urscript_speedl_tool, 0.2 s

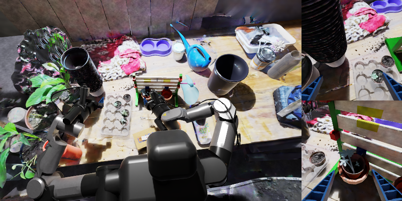R -23 996 454, -41 50 76, 88 -1 48, 68. L -349 900 405, 10 60 79, 99 2 -13, 101. Camera 1137, -2 92 39, 100 2 0

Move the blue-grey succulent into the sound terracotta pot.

speedl(in_tool([-0.002, 0.005, 0.051, 0.00, 0.00, 0.00]), a=5) # right
rq_move(82) # right
speedl(in_tool([0.000, 0.000, 0.000, 0.00, 0.00, 0.00]), a=5) # left
rq_move(0) # left
